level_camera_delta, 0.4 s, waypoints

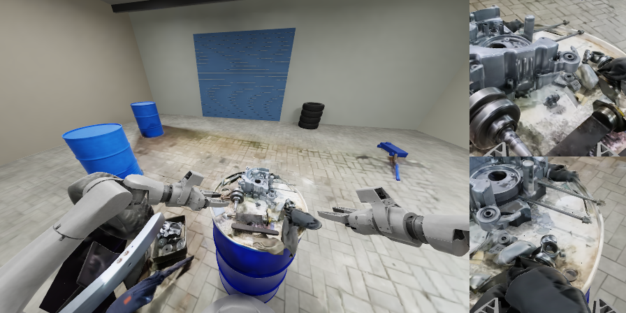R 379 470 353, -18 69 70, 97 0 25, 65. L -57 483 427, 70 58 41, 58 -13 -80, 61. Base. Camera 669, 0 51 86, 100 0 0

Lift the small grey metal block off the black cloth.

R500500500500500500501 L594517507493490489500 B500500500
